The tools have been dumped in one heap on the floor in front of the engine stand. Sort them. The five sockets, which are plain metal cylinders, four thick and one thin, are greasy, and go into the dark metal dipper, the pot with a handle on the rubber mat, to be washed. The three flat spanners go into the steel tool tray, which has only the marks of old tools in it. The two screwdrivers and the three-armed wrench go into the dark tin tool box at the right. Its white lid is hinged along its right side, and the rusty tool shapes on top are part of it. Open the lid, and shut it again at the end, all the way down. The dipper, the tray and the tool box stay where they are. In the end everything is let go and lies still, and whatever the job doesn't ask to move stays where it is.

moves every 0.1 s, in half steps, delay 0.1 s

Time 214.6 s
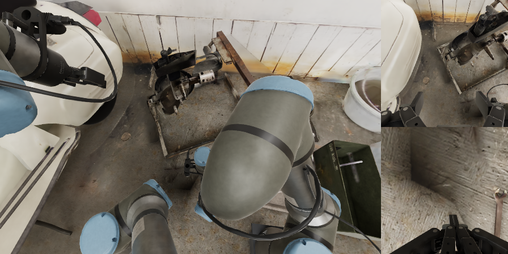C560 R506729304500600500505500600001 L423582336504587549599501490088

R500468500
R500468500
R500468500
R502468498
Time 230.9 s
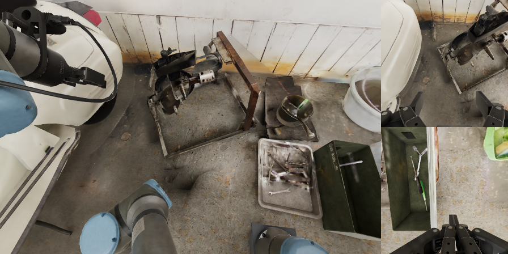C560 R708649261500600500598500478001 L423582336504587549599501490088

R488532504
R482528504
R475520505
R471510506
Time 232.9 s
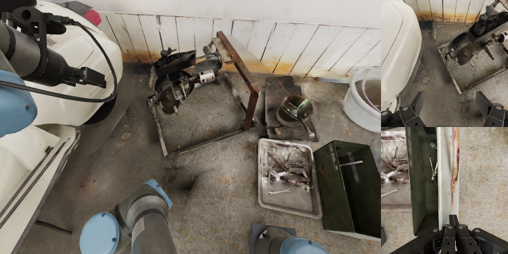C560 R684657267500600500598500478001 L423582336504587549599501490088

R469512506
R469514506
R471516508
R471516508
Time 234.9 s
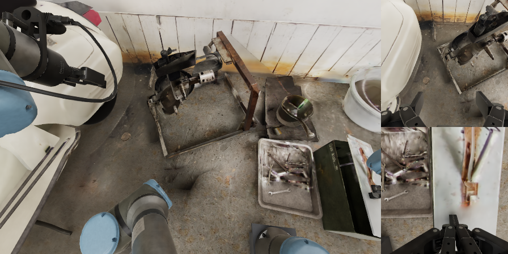C560 R664675271500600500598500478001 L423582336504587549599501490088

R492518501
R492522501
R492520501
R492520501
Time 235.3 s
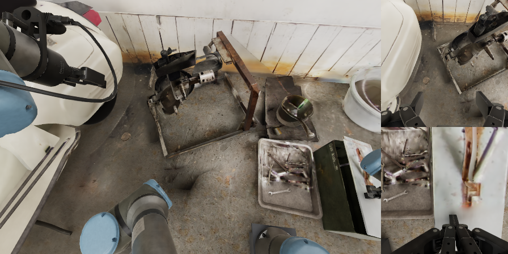C560 R662679271500600500598500478001 L423582336504587549599501490088

R492518501
R494516501
R496514501
R496514501
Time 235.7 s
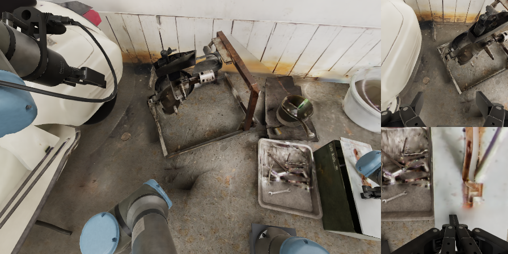C560 R662681272500600500598500478001 L423582336504587549599501490088

R496514501
R496512501
R496510501
R496510501
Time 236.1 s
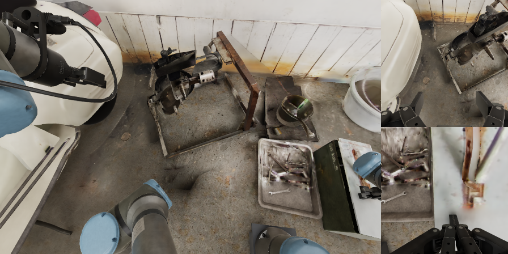C560 R661683272500600500598500478001 L423582336504587549599501490088

R496508501
R496508499
R498508498
R498508498
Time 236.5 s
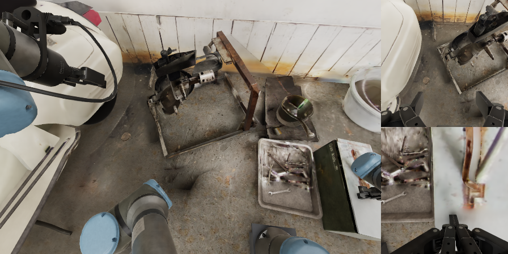C560 R661685272500600500598500478001 L423582336504587549599501490088

R498508500
R498506500
R498508500
R498506500
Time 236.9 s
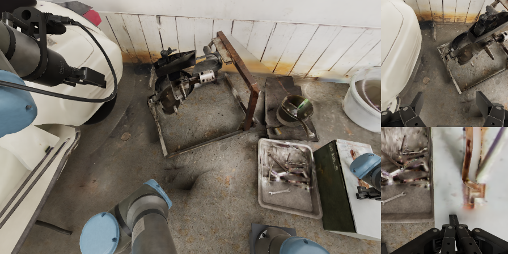C560 R661686272500600500598500478001 L423582336504587549599501490088

R496508499
R496506499
R496508499
R498506500
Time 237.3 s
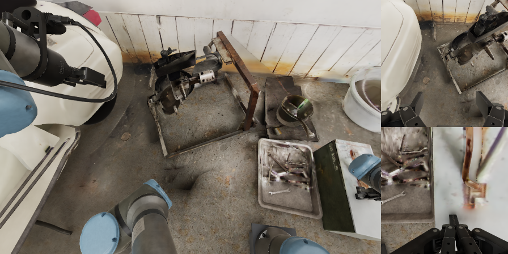C560 R661687272500600500598500478001 L423582336504587549599501490088

R498506500
R498504500
hold
hold
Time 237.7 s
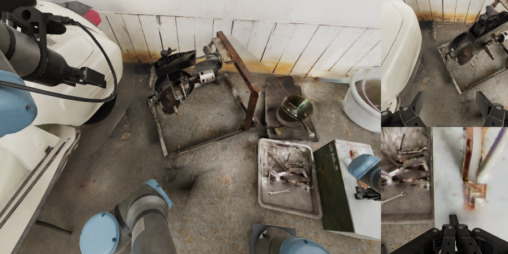C560 R661687272500600500598500478001 L423582336504587549599501490088

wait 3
R498490500
R498480500
R500470500500500500540
R502468502500500500540
R502468502500500500540
R502468502500500500540
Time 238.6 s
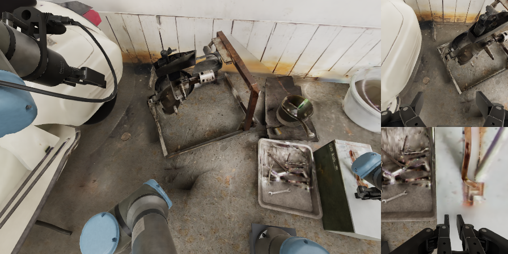C560 R660683272500600500598500478023 L423582336504587549599501490088

R502468502500500500540
R502468502500500500540
R502468502502500500532
R502468502502500500519
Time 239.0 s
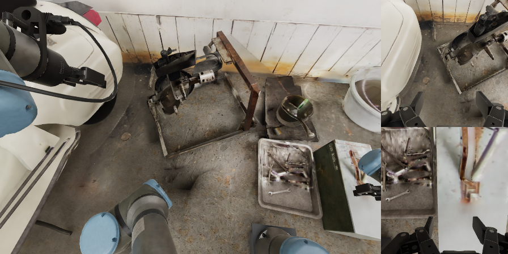C560 R660678272500600499598500478076 L423582336504587549599501490088

R502468500502500500505
R502466500
R502466500
R502466502
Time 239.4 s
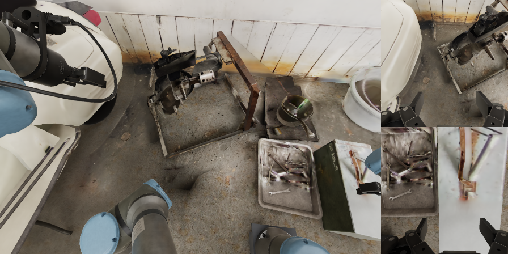C560 R660673272499600500598501478088 L423582336504587549599501490088

R502468500
R502468500
R500478500
R502490502
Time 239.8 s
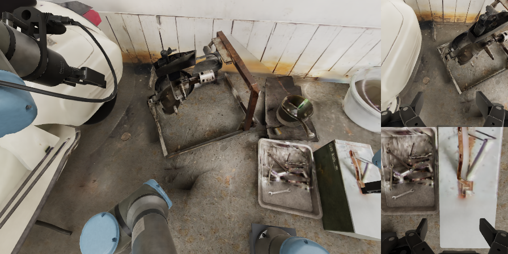C560 R660667272499600500598501478088 L423582336504587549599501490088

hold
hold
hold
hold
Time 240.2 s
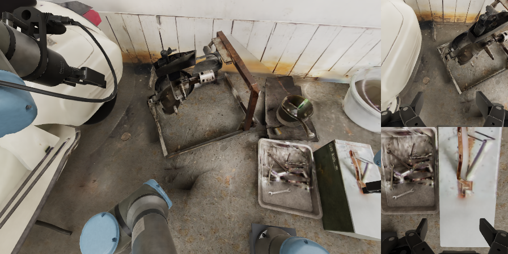C560 R660667272499600500598501478088 L423582336504587549599501490088

hold
hold
hold
hold
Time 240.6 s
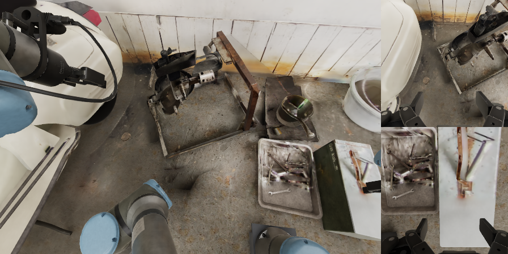C560 R661667272500600500598500478088 L423582336504587549599501490088

hold
hold
hold
hold
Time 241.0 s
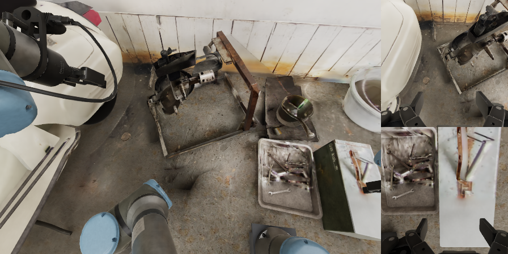C560 R661667272500600500598500478088 L423582336504587549599501490088

done
